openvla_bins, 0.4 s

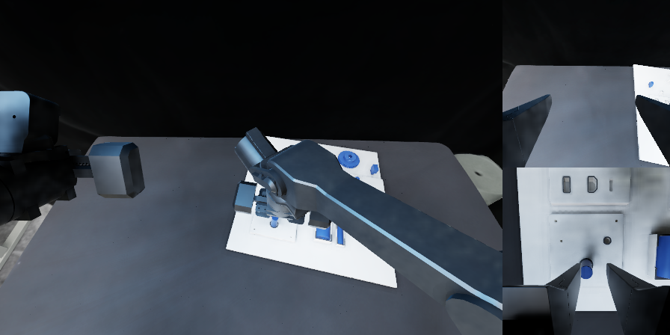R 65 99 488, 8 37 93, 98 16 -15, 25. L -220 -18 317, 5 -30 95, 100 1 -5, 86. Camera 537, -2 -58 -81

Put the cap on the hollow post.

133 122 125 128 128 128 76 128 128 128 128 128 128 255
